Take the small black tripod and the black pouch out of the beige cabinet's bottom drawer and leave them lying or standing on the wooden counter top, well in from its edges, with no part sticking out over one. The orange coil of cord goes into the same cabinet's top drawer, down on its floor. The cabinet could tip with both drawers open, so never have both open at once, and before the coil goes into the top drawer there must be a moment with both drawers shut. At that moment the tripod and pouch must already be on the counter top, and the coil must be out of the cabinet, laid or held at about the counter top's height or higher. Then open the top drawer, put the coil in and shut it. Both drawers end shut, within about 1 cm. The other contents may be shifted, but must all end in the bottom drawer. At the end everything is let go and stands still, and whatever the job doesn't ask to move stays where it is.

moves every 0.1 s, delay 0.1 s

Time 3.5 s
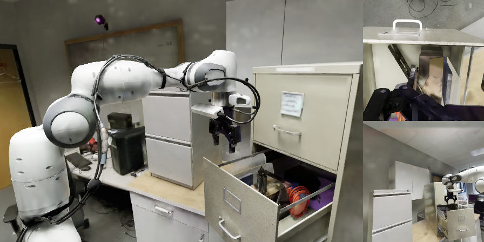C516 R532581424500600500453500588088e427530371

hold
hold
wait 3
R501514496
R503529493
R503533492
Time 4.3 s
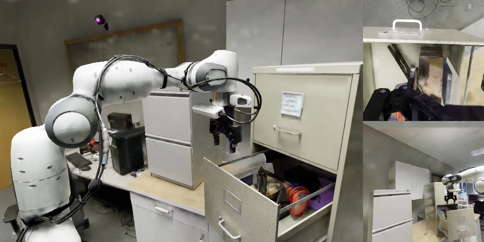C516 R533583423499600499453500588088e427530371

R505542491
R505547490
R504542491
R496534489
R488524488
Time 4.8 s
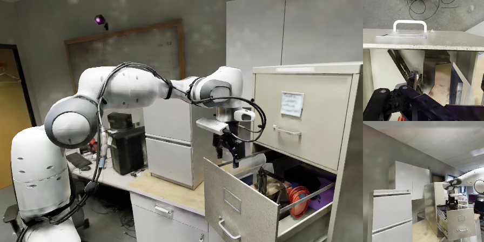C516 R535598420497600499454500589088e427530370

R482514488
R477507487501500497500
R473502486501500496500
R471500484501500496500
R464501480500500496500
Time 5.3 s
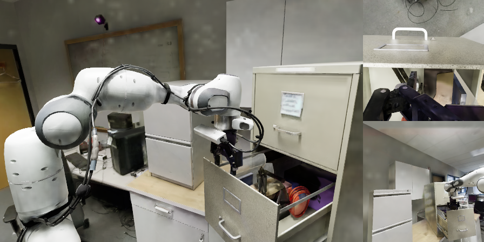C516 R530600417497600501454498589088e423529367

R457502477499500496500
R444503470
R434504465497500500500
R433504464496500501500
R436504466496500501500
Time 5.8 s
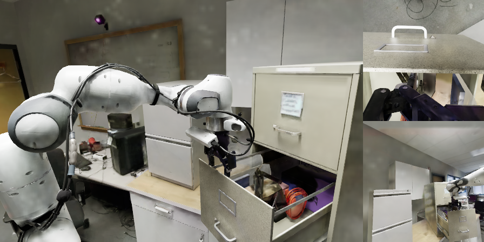C516 R523599413500600503454498589088e415527360

R441503468497500500500
R446503471497500500500
R470504483496500500500
R492504495496500500500
R505504501496500500500
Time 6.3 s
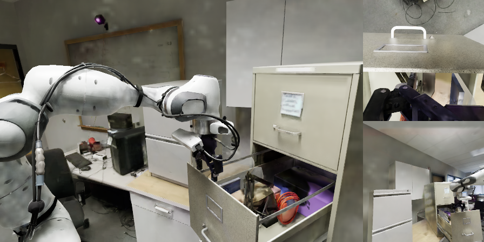C516 R513599408499600503454497589088e408526354

R521507506496495500500
R535509509497489500500
R539509510498487501500
R545512510499482502493
R547514509500477502493
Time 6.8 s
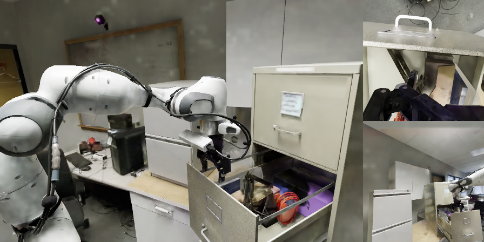C516 R522601410498600502444498583087e415527359

R546514508501474503490
R545514506501472503500
R542514504501472503492
R540514503501472503500
R529510502501480502500
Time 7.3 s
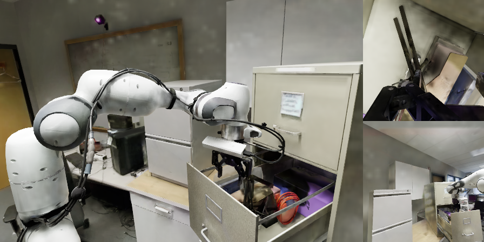C516 R537607411494600503420494559073e428530369

R526508501501482502500
R523506501501483502500
R522505501501483501500
R518504501501487501500
R516504501501489501493
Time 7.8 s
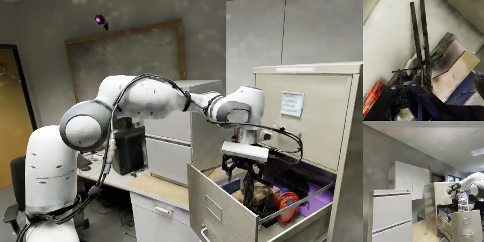C516 R546610411491600503409491541073e437534374

R513504501500491501493
R512503501500491501495
R511503501500492501500
R511503501501492501500
R511504501501492501500
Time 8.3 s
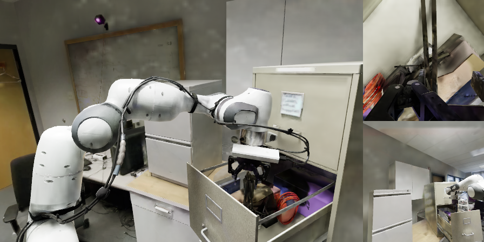C516 R549612411490599502405490530067e441537376

R509503501501494500500
R506502502500496500500
R503500502
R501499503
R501499502
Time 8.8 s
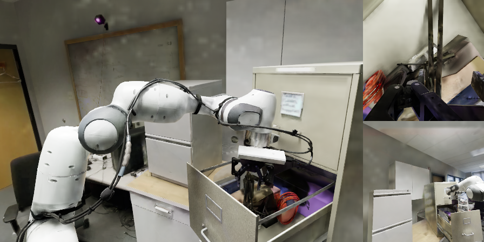C516 R552613411489599502404489525067e444539377

R500499502
hold
hold
hold
hold
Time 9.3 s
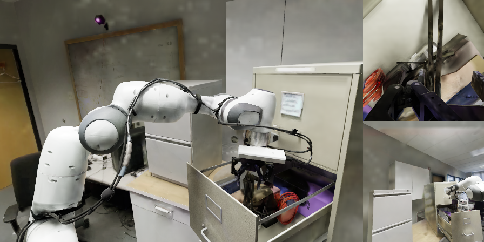C516 R552612411489599502404489525067e444539378

hold
R503513503
R505526506501500501500
R507538510
R510546514
R510544516
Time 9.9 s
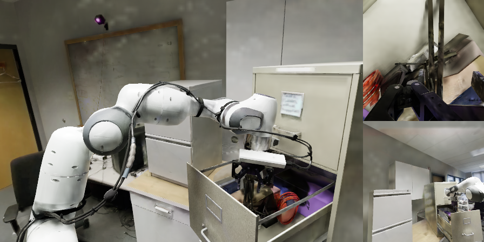C516 R553620413487599502404487525067e447541379

R508538517
R505529518
R504522519
R504518520
R504517522
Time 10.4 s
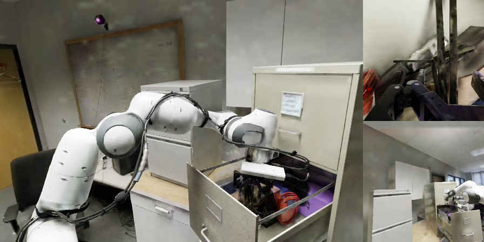C516 R555632419486599502404486523067e451545383

R504512517501502498460
R504507512501502498460
R504503508501502498460
R504500506501502498460
R503500505501502498460
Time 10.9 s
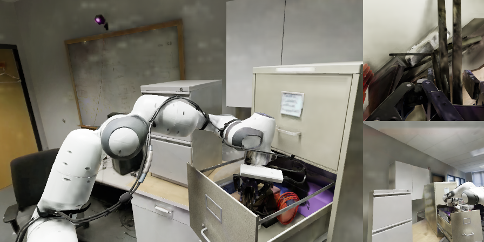C516 R555634422486599502404486523035e452546384

R503500505501502498464
R503501504500502498467
R502501503500502498467
R501501502500501499467
hold
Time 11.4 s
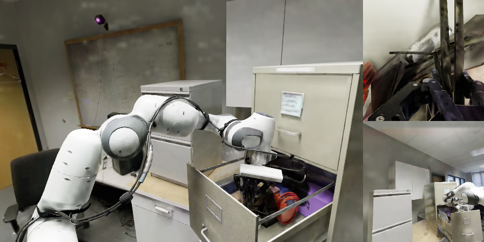C516 R556634424488599503404487524033e452546384

hold
hold
hold
R499491499
R498482499
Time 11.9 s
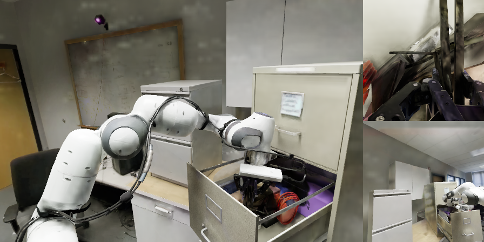C516 R556634424488599503404488524033e451545384

R499470494500499497490
R499458489500498494490
R494443483500495488490
R490433478499493483490
R474431480499489480490
R459434485499486480490
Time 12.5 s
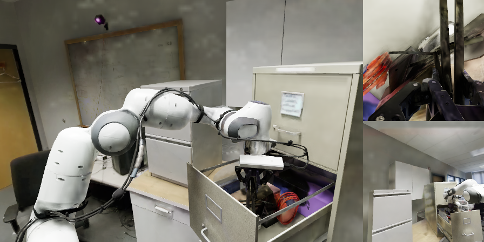C516 R559619421503600504402502522033e443540380

R447442495498482481490
R441450502497480482490
R442457511496478483490
R446462516495477484490
R457471513496480487490
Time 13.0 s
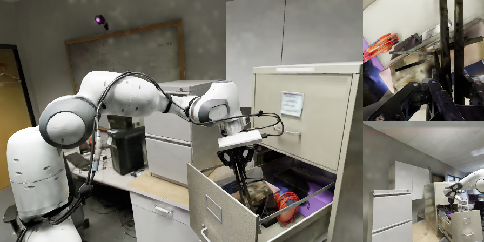C516 R544601426522597505403522502033e424529368

R469478508496485490490
R480484501496489492490
R488487498496491493490
R492487498496492493490
R492487499496492493490
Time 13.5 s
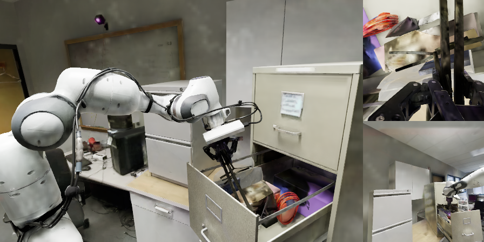C516 R536597431529596507405529490033e415527362

R492485500496492494490
R491485499496493494490
R493486497496494495490
R495487495497495495490
R496488494497496496490
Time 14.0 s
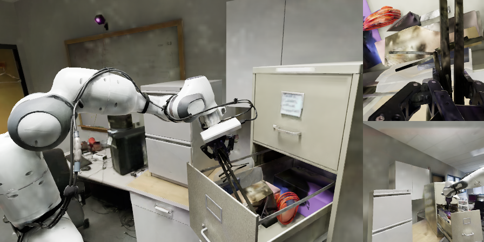C516 R534596432530595507406531486033e414527362

R497489493497496496490
R497489493497497496490
R498489493497497496490
R497490494498497496490
R498492496499498498490
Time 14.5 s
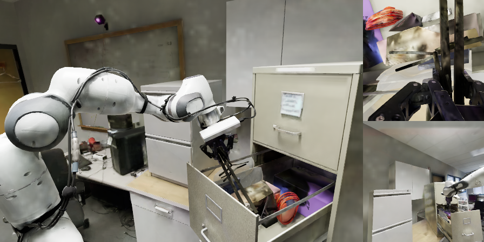C516 R534594432533594506407533484033e413527361

R499496497
R501500497
R502502498
R502503499
R502502501
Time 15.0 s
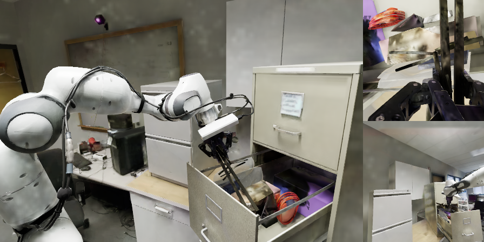C516 R533593430534594506408534483033e412526359

R502501501
R502500502
R502500502
R502500502
R503500501
R503500501
R503500501
R502499502
R502498502
R502498502
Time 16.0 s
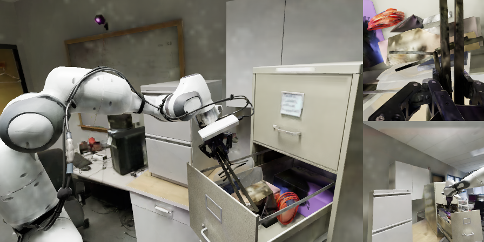C516 R533594430533594506408534482033e412526360

R501498501
hold
hold
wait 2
R492497513498494497490
R485493525496488494490
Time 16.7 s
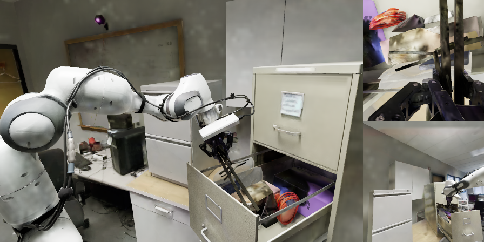C516 R533593432534594506408535480033e412526360

R485493524496489494490
R481492529495486492490
R479490531494484491490
R481491526495485491490
R477490529495483491490
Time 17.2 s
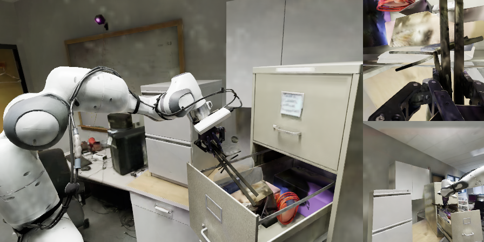C516 R529591443541591506415540465033e411526361

R475490530494482490490
R477492525495484491490
R475493528495483490490
R474494529495482490490
R476495524495484491490
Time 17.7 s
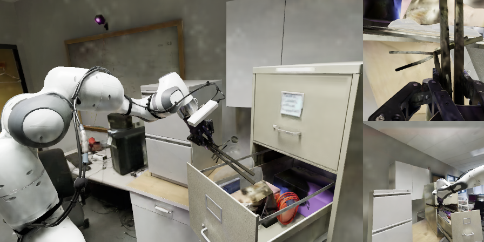C516 R522587458549586510430546445033e410526363

R475496527495483491490
R474497529494481490490
R477498525495483491490
R477501529495482491490
R477504532494481491490
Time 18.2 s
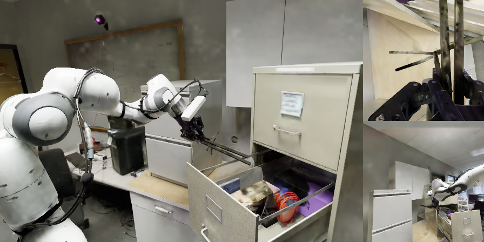C516 R515585469555582515446548431033e409526364

R481505528495483492490
R482512531495482493490
R483517534495481493490
R486518531495483494490
R491526530496483495490
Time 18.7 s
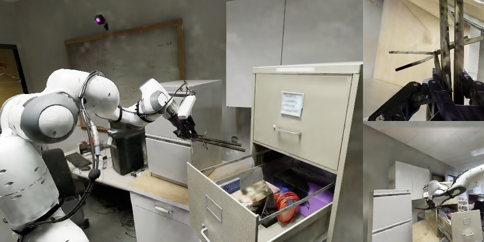C516 R509588482558579522467547418033e410527367

R495533528496482497490
R499538528496481497490
R508542521497483498490
R517543516497485498490
R523542511497486499490
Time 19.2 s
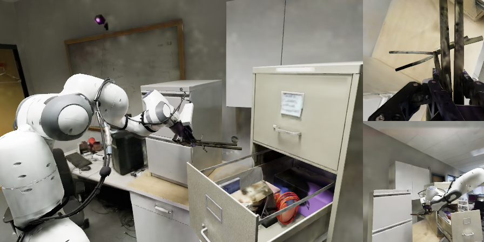C516 R511603493554578530488543411033e416529375

R519531506498489499490
R521529504499491500490
R523528503499491500490
R527531504499491500490
R523525504500493500490
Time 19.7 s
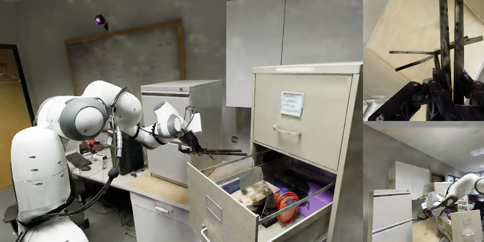C516 R519614494551579534498540408033e423531381

R526526505500494501490
R528527506500493501490
R531530506500493501490
R525524505500494500490
R525526507500495500490
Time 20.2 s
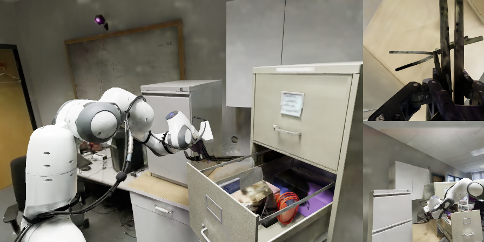C516 R530626493548580536505538408033e431536387

R526527509500495501490
R528530511500495501490
R524524510500496501490
R525526513
R525528516
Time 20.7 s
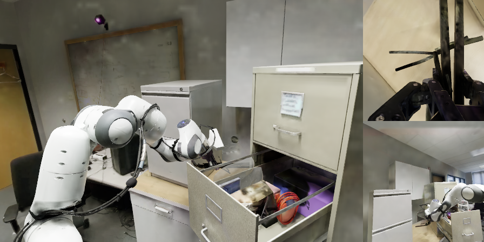C516 R540636495546581536509536407033e440543393

R527531519501498500490
R522526517
R521528520501500501490
R520530524501502501490
R520533527500503501490
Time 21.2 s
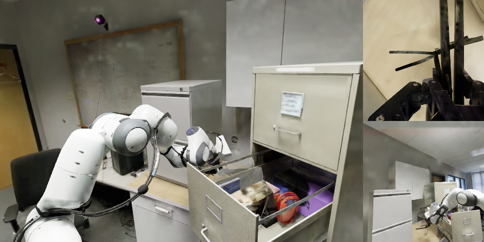C516 R548646499546582535509535407033e447551399

R516527524500503501490
R514530525500506500490
R512532526499508500490
R511536528499510500490
R508529525499508500490
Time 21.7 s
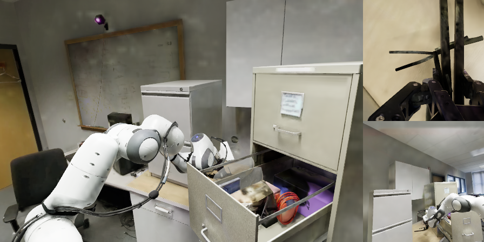C516 R553660507547582532503535406033e453563407

R507531524499508500490
R507534522498509500490
R507538522498511499490
R505531519498509499490
R503534517499508499490
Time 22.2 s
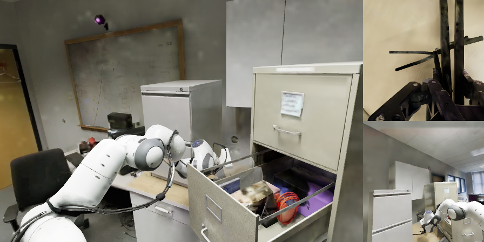C516 R555674513549583527494534406033e454576416

R502537514499507499490
R503541511499508499490
R502543508499506498490
R502542507499504498490
R501533506499502498490
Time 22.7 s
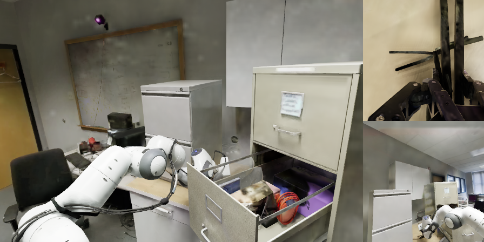C516 R555690515549584523488532406033e454587421

R502524506
R503511505501501497490
R502502505501502498490
R500500503500502498520
R499500502500501498520
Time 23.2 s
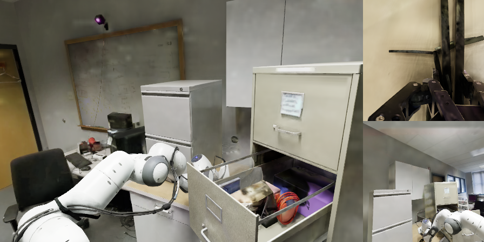C516 R555694516550583523488533406033e455593422

R499499502500501499520
R498499501500501499513
R490490498
R483481493
R480466490
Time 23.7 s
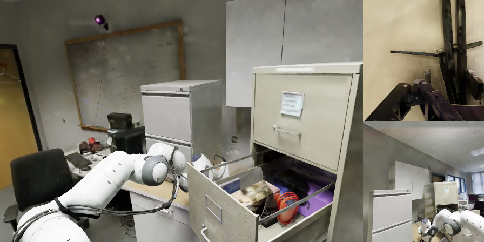C516 R555692518552582524488534407052e454592422

R478453485
R481461483
R483474482497500502500
R485490481497500502500
R486500482496500502500
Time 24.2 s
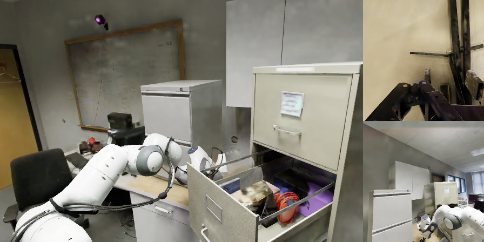C516 R553679518553581525489536407052e451583422

R488503484497500502500
R489502487497500502500
R491500489
R492502490
R494504492
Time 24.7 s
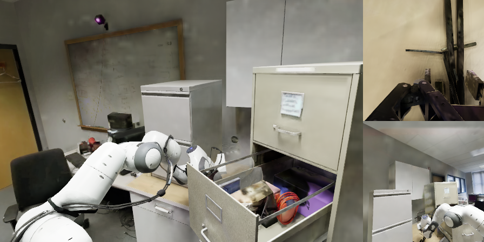C516 R551679516552582523489534407052e450580421

R496506494
R498505498
R500504501
R501502502
R501501503
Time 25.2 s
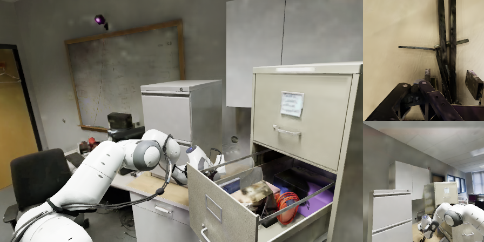C516 R550680513551583522488532406052e449578421

R501500503
R501500503
R502500502
R503500502
R503500502
R503500502
R503500501
R503501501
